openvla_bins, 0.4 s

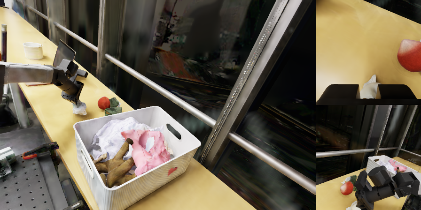R -422 -8 863, -1 30 96, 95 30 -8, 3. Camera 560, 22 -84 -49

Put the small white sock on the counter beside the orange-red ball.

128 129 128 128 128 128 0
